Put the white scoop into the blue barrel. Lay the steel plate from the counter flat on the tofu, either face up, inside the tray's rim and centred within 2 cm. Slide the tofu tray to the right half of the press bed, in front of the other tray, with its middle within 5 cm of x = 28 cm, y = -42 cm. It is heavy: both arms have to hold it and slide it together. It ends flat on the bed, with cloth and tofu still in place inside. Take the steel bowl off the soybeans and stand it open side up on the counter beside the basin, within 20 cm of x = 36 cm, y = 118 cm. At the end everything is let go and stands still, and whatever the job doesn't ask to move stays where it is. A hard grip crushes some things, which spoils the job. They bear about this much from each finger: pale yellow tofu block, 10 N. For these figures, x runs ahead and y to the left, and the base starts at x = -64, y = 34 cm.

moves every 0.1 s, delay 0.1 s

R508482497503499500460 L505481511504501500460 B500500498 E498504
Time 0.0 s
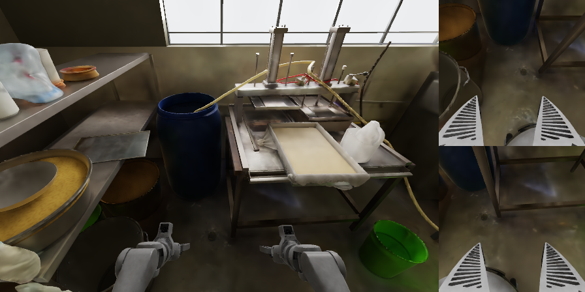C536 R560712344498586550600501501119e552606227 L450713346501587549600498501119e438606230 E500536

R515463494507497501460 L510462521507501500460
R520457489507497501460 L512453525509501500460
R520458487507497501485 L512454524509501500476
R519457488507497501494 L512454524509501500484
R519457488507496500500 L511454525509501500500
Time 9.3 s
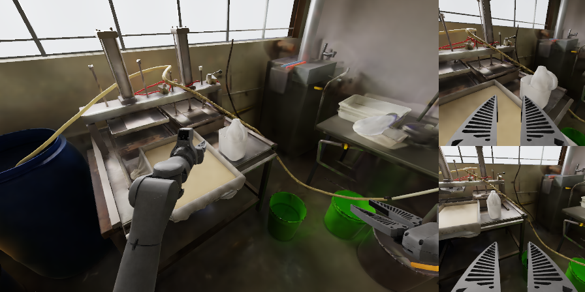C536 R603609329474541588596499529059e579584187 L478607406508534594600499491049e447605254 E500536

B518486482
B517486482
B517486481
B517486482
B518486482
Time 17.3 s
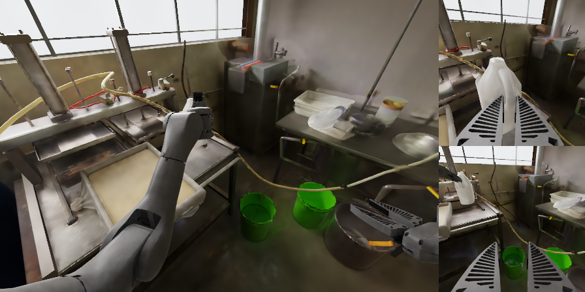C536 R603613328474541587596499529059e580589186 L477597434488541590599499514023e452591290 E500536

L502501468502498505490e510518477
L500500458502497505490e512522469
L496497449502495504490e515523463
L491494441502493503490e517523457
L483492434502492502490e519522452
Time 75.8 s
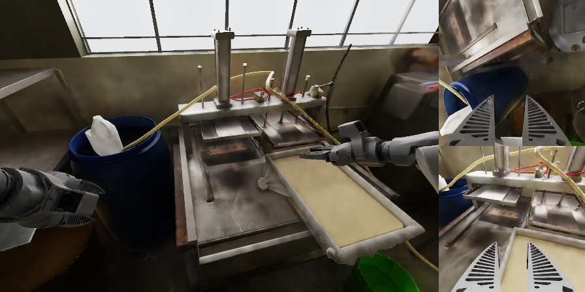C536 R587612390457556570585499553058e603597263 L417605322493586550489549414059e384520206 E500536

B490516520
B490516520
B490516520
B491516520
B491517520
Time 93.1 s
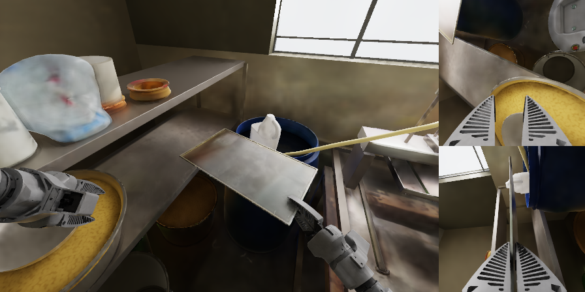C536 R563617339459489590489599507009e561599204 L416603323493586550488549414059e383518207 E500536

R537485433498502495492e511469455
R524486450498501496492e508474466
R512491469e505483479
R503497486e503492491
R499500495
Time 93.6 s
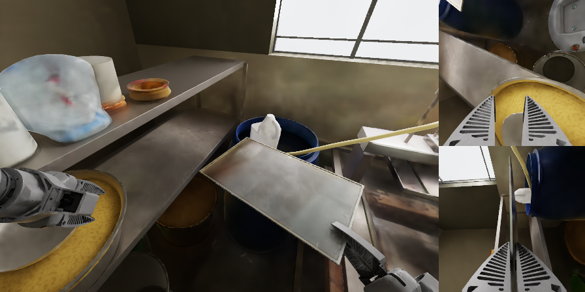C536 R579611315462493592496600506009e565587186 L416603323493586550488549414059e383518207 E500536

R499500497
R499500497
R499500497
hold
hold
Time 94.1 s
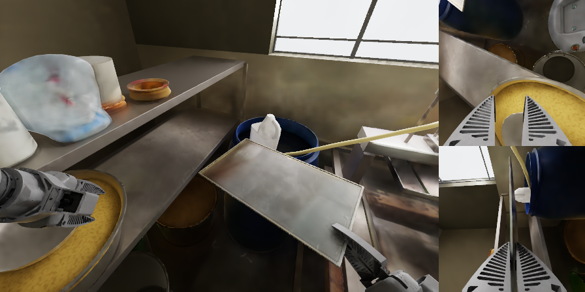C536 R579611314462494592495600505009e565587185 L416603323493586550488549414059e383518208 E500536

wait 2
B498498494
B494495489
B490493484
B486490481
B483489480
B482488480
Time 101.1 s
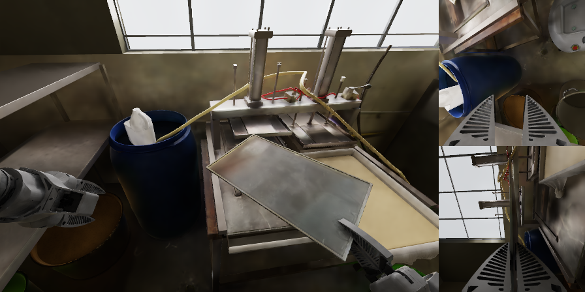C536 R582610316466491593497600508009e566587183 L413604319492586550489549414059e382519204 E500536

R551498520501514497492e518491493
R558502519500516498492e521491493
R563506516498517499492e522490493
R567512512496518498492e522489494
R567518507494518499492e522488494
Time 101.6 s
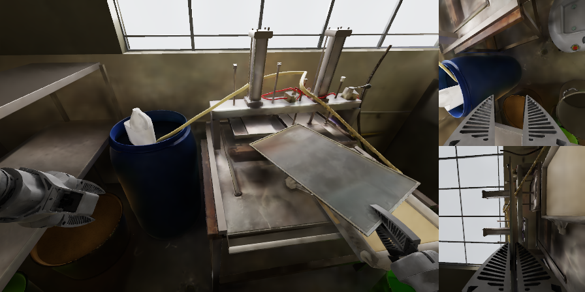C536 R610608325493490599501599510009e575583180 L413604319492586550489549414059e382519204 E500536

R564523502493517499492e522488495
R559526497492516499492e520489496
R551527493492514499491e518490497
R542525491493512499492e515491498
R531521492494509499492e511493499
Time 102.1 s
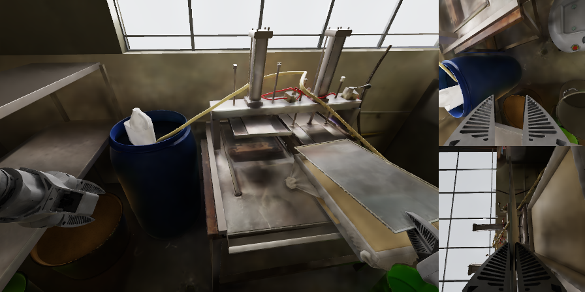C536 R640618325522500598501600500009e585578179 L413604319492586550489549414059e382519204 E500536

R518513495495505499492e507496499
R506506499497501499492e503498500
R499502501
R498499501
R498499501
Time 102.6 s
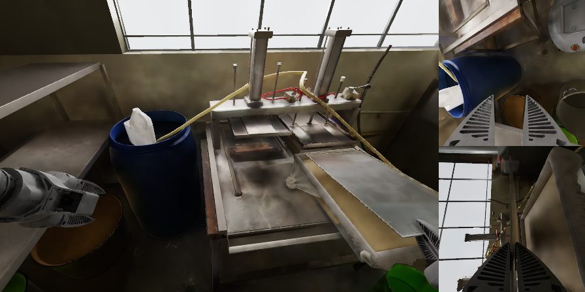C536 R647623324529505596500600495009e587576178 L413604319492586550489549414059e382519204 E500536

R498499501
hold
hold
hold
hold
hold
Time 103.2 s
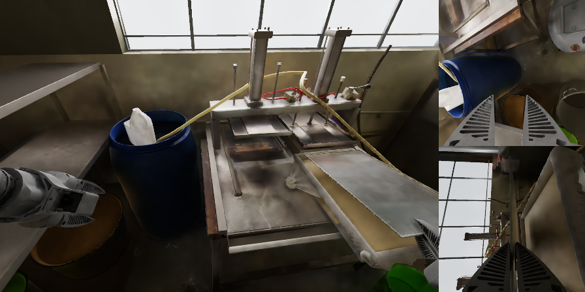C536 R647623324528505596501600494009e587576179 L413604319492586550489549414059e382519204 E500536

R500505504
R500509508501500500491
R499510509
R498508510
R498509510
R500508509501501500491
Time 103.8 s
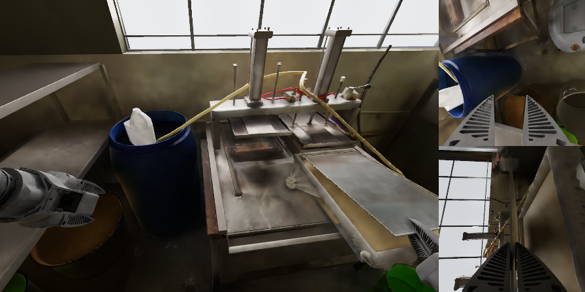C536 R646627327528505596501600494009e588580182 L413604319492586550489549414059e382519204 E500536

R501507507
R500509507
R500511505
R501509504
R500508503
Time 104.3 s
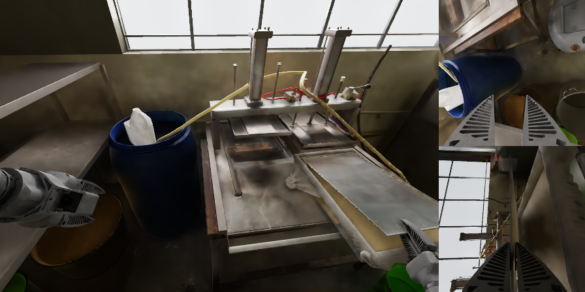C536 R646632330529505596501600494009e587584185 L413604319492586550489549414059e382519204 E500536

R499509502
R499508502
R498509502
R497508503
R497509503
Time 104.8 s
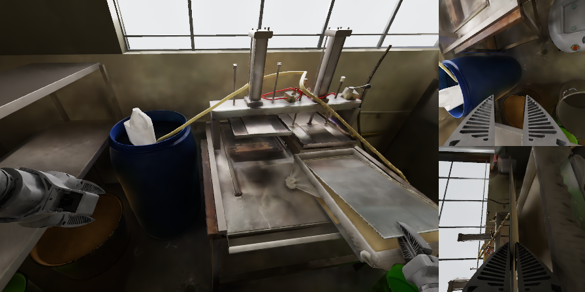C536 R647637330529505595501600495009e587585187 L413604319492586550489549414059e382519204 E500536

R497506502493500502523
R497504502485500505523
R500503499481500506540
R499507497480500506528
R499506497480500506539
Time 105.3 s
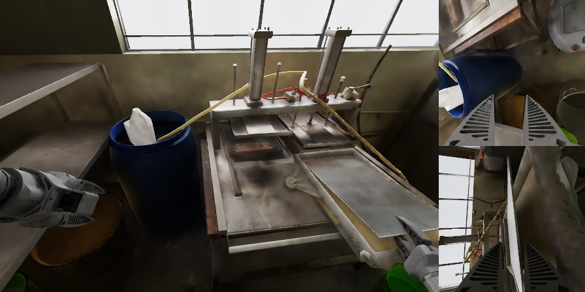C536 R646638332528524593495597476047e591580184 L413604319492586550489549414059e382519204 E500536

R499506497480500506527
R497505494483500505513
R496504491486500504500
R496504487492500502500
R496503486497500501500
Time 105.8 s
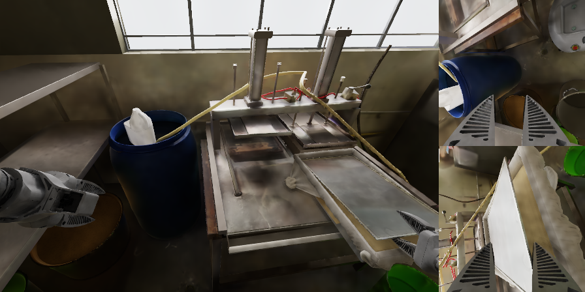C536 R646638331525550583489586451079e599572182 L413604319492586550489549414059e382519204 E500536

R498504485497501501500
R497503486496500502500
R498506490494500503500
R498509494492500503500
R498508497491500503500
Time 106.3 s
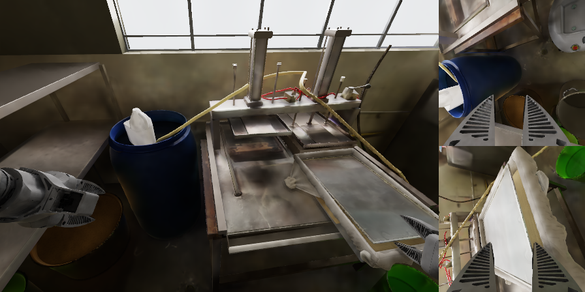C536 R645637327524556580487583446080e600569180 L413604319492586550489549414059e382519204 E500536

R500509496491501503500
R500508496492501502500
R500506497492500502500
R500504496492500503500
R500503495492501503500
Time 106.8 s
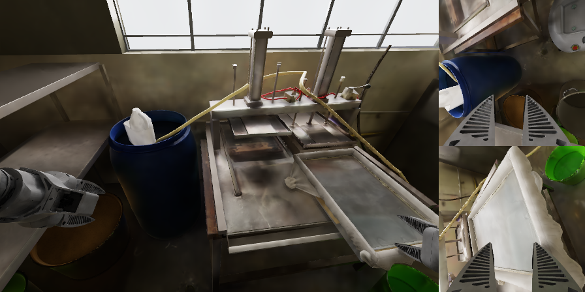C536 R645638327522566572485575436080e605568183 L413604319492586550489549414059e382519204 E500536

R499500492494501502500
R498497489497501501500
R495483478
R494468469
R490462464497501502500
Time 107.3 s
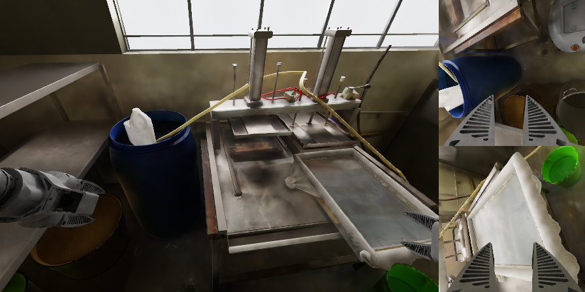C536 R644629324522568570484573433080e606564182 L413604319492586550489549414059e382519204 E500536

R488462462497500502500
R492481473497500501500
R497502485497501501500
R499508493
R500507494
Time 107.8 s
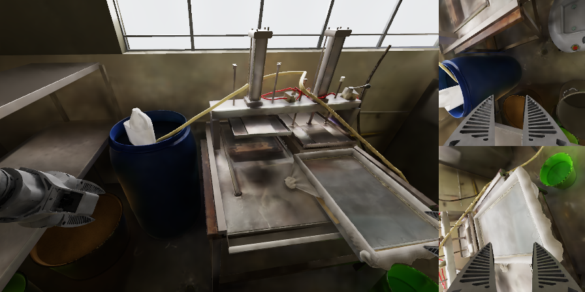C536 R641615315522569569484572433080e600557173 L413604319492586550489549414059e382519204 E500536

R500507494
R501507494
R500506495
R501504497
R501502498
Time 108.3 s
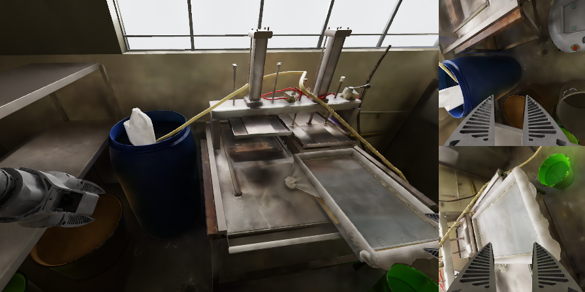C536 R641617314522570568483571432080e600557173 L413604319492586550489549414059e382519203 E500536

hold
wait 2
L492500500501497500500e501500497
L472501500502490498500e504502487
L443502498505480497500e510504473
L413503491507471496500e516507461
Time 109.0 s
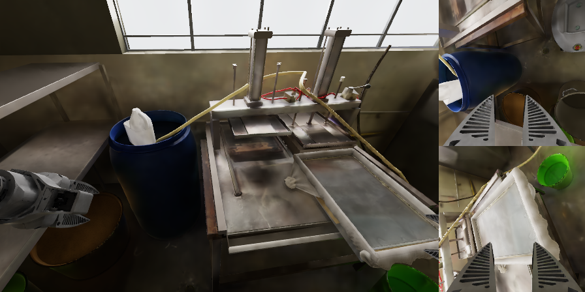C536 R641617314522570568483571432080e600557173 L409604319490586551494550414059e382520202 E500536

L389505476509464497500e523509453
L373508454509459498500e531511448
L368512428509456499500e538512447
L373515404508456501500e544512449
L389519385506457502500e547512455
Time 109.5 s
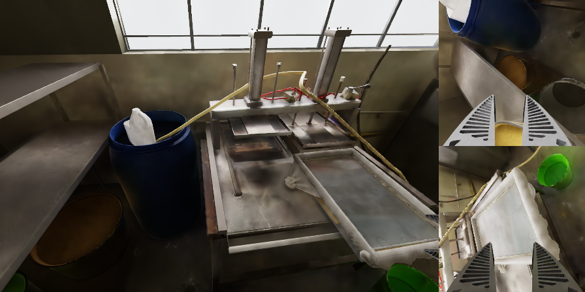C536 R641617314522571568483571431080e600556173 L350610296459578546549562439059e397525178 E500536

L411520377505460502500e546512462
L435519383503466502500e543510470
L458516402501474502500e534508479
L479511438501484501500e522505488
L492504473501493501500e510502495
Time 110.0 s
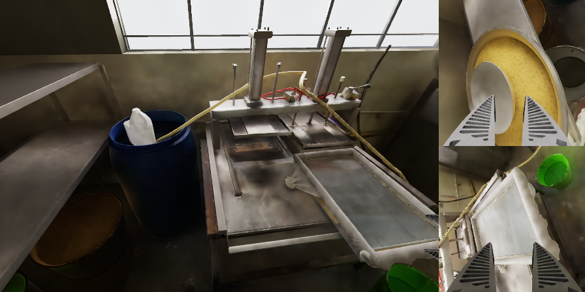C536 R641617314522571568483571431080e600556173 L317618244436574520571567478059e416529163 E500536

L498501493
hold
hold
hold
L497506501500500499481
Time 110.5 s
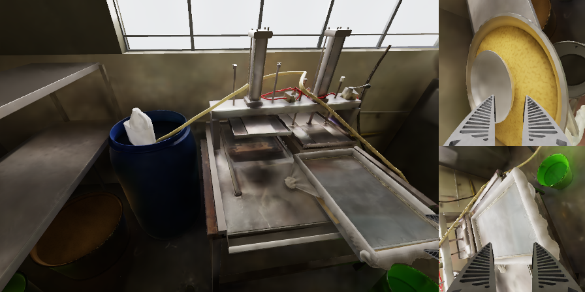C536 R641617314522571568483571431080e600556173 L316619239435573518571568481059e418530162 E500536

L494510502500500499481
L491512504500500500492
L491511505
L490510505
L491510505
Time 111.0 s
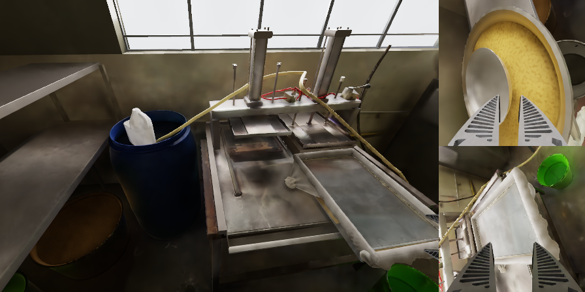C536 R641617314522571568483571431080e600556173 L313624240435574517572567481039e415532164 E500536

L490509505
L489509505
L489509506
L489509506
L489509506
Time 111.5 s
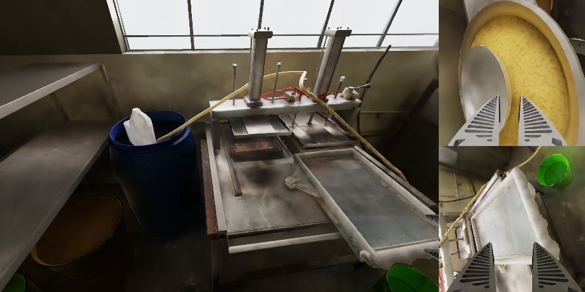C536 R641617314522571568483571431080e600556173 L309630241435574517572567481039e411536166 E500536

L490509505
L494505504500501500461
L497500503500501500461
L498499502500500500481
L499499502500500501494
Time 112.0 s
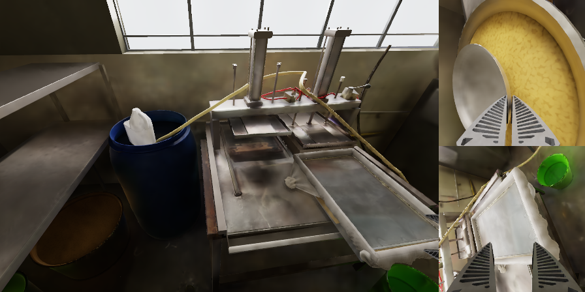C536 R641617314522571568483571431080e600556173 L306633242436574518572567481007e409537168 E500536

L499499501500500501494
L498498501500500501494
L504485498
L511473496
L517471493
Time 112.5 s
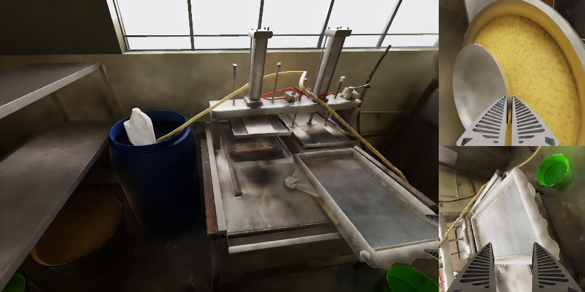C536 R641617314522571568483571431080e600556173 L307629243435573518571568481007e410536167 E500536

L518472492
L518472492
L518472492
L512484494
L505497496
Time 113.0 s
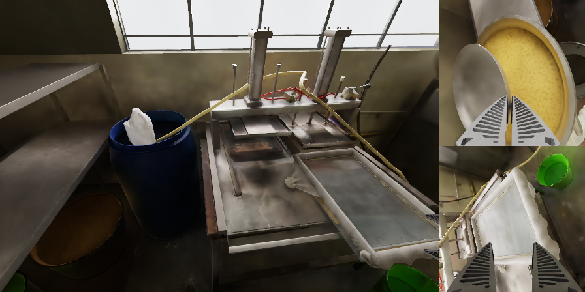C536 R641617314522571568483571431080e600556173 L314614240435573518571568481007e416528163 E500536

L502502498
L501501499
L501501499
L501502499
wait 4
L502502513501504499494e497503501
L507506547501512498494e485510509
L516509590502523498494e468519520
L529508624502532499494e456525532
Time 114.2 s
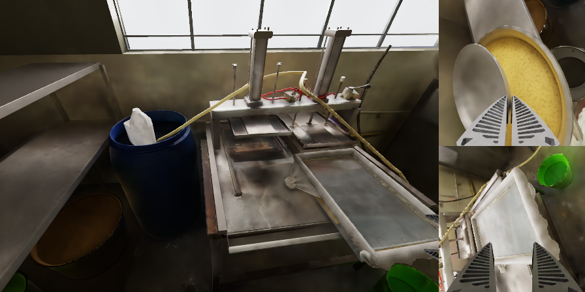C536 R641617314522571568483571431080e600556173 L317616251439575525570566473007e413530166 E500536

L541503636500537501494e452526542
L549497632498538504494e453522548
L550492614498535506494e461516548
L543489587498529506494e470510541
L527490553498518505494e482505528
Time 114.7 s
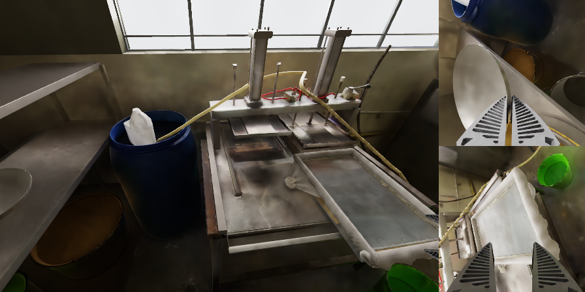C536 R641617314522571568483571431080e600556173 L336617310460575553540566437007e393539184 E500536

L511495523499507502494e492502513
L502497507
hold
hold
hold
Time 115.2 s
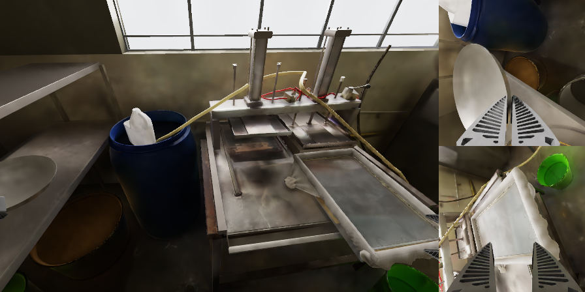C536 R641617314522571568483571431080e600556173 L340616319464575556532566432007e388540190 E500536

hold
hold
L498502502e500503501
L491508505501498499494e498509506
L481517509502495497494e497518512
L471523515503493496494e495525519
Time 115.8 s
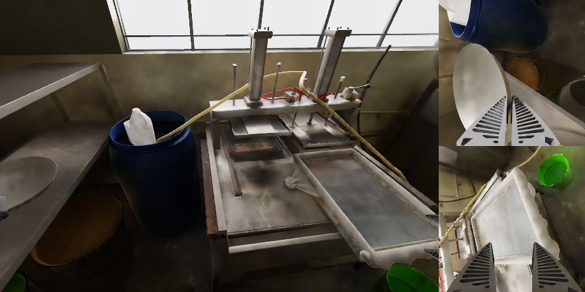C536 R641617314522571568483571431080e600556173 L338619320464575555534566433007e388543192 E500536

L466529521503493496494e494530527
L463533526503492496494e494532534
L462536529503492496494e494531540
L462535532502492497494e494528545
L462532531501492498494e495523548
